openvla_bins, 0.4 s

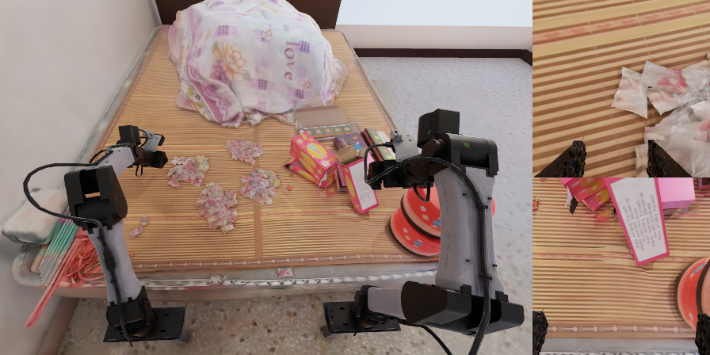R 321 6 631, -2 18 98, 100 -3 3, 94. L -435 -75 985, 12 0 99, 98 18 -11, 39. Camera 801, 2 -62 -78

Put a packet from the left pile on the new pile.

128 128 128 128 128 128 255 130 119 136 131 136 135 105
